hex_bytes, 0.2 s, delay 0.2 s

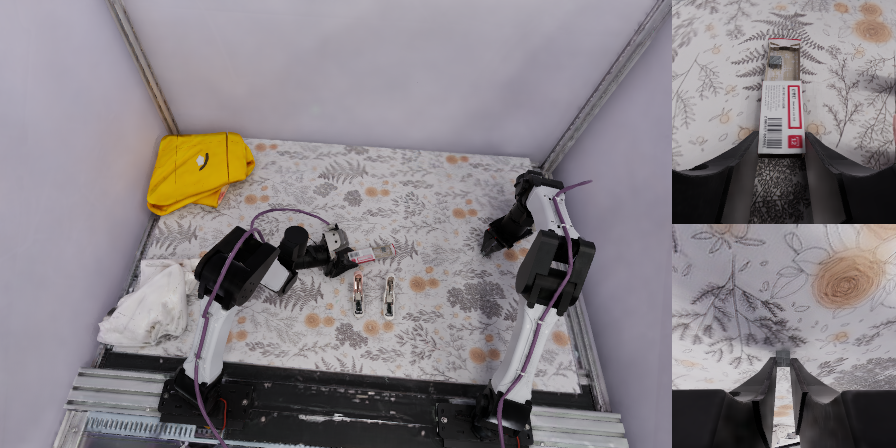R 430 964 504, -5 100 -3, 47 0 -88, 14. L 60 970 481, 94 22 26, 26 1 -97, 37. Camera 987, 1 86 52, 100 -2 0

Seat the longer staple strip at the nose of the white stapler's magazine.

7F47F97E7800800800F2D8008008008008008009F1
